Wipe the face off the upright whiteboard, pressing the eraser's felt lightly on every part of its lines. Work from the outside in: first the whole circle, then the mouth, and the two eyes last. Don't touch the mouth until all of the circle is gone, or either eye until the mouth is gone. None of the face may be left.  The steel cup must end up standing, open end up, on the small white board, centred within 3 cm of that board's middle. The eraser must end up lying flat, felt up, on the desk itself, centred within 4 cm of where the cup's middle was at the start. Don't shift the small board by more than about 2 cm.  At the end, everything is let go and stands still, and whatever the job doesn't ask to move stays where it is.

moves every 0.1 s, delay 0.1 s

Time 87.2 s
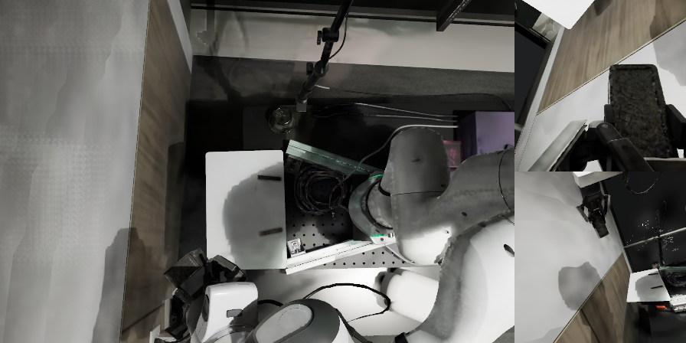C583 R474713238467582546423504437050e602657263

R524590505500530502490
R524591504499530501490
R524591502498530501490
R524592500497531500490
R523592497497530500490
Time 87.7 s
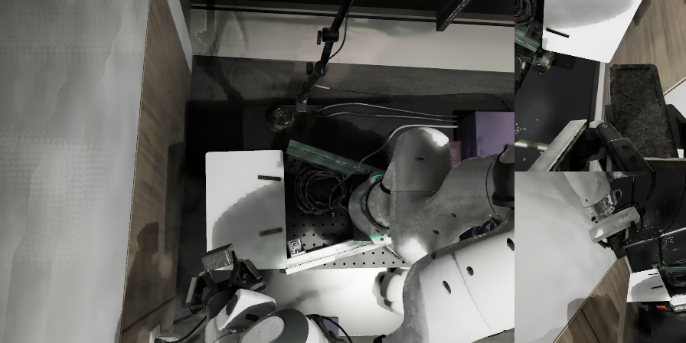C583 R483746240485580559404504471050e593656257

R522593495496528500490
R518590494496524499490
R515586496497521499490
R511579496497517499490
R509574495497514499490
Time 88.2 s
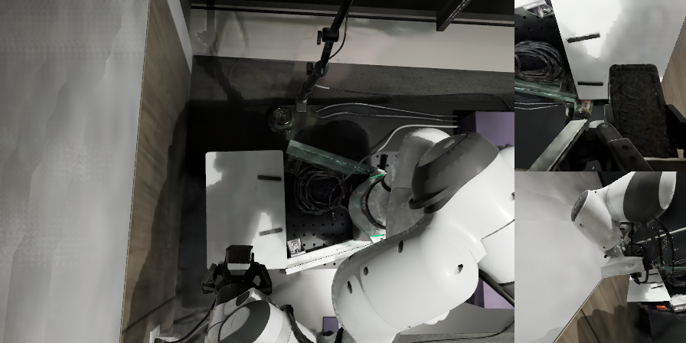C583 R491774241503580560400503501050e572654257

R506563495497509499490
R505553495498506500490
R502540495498504500490
R500530495498502500490
R498522495
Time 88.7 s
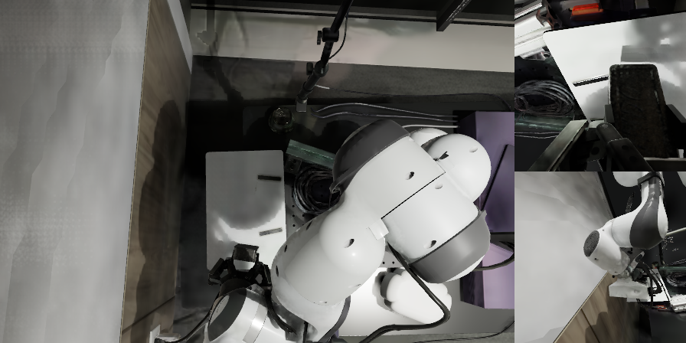C583 R494796241511580558401504514050e547659263

R498517495
R499512496e495503492
R500510496e500501490
R500506497
R501504496
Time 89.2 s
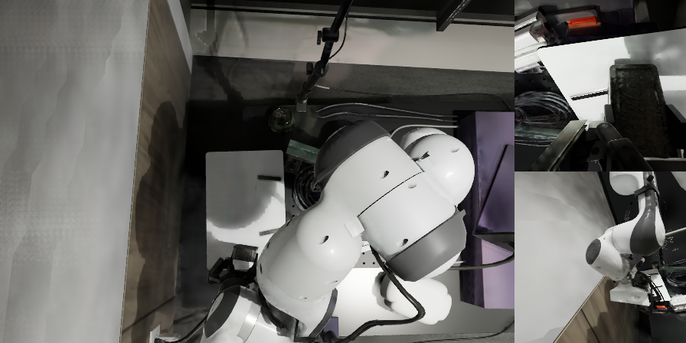C583 R493801240512581558401505515050e542661263

R501502497
R501502497
R501502498
R501502498
R502501498
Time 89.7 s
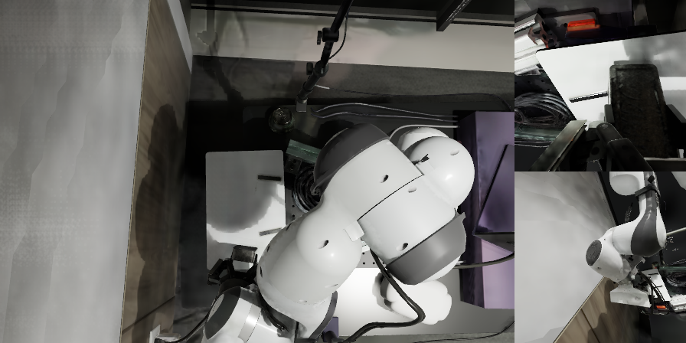C583 R493802240511581558401504514050e542661262

R503500499
R503499500
R504499500
R503499501
R503498502
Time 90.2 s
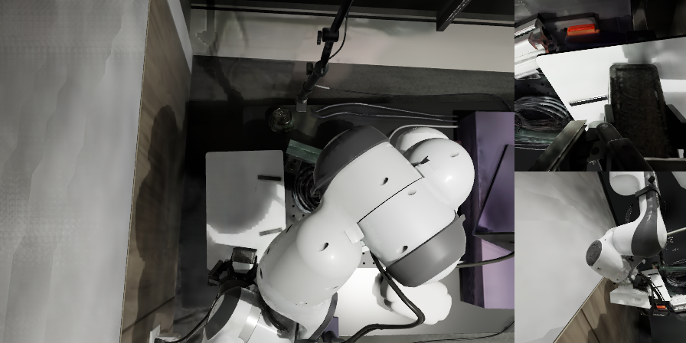C583 R493802239511581557401504514050e542661261

R502498502
R502499502
hold
hold
hold
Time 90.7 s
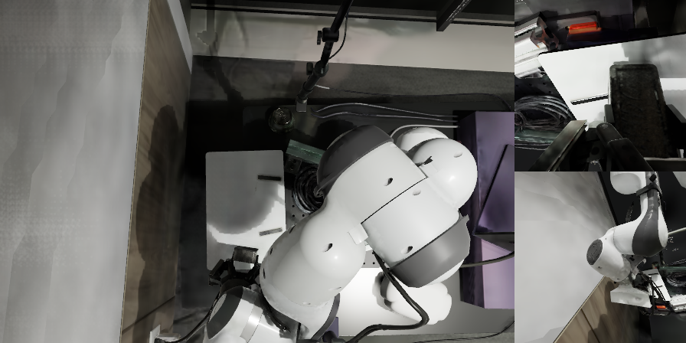C583 R493802239511581557401503515050e543661261

hold
hold
hold
R499500499500500500526
R499500500500500500526
